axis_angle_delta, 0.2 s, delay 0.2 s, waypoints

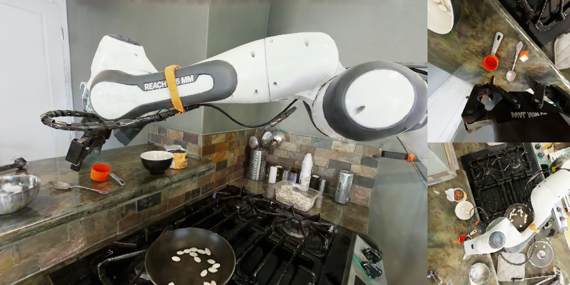R 833 279 253, 48 7 -87, -57 78 -25, 89. Camera 225 489 444, 61 -77 -20, -77 -63 7

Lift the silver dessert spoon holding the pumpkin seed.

position: -3.2 -1.4 1.9; rotation: 0.53 0.67 0.52 1.5; gripper: 8.8
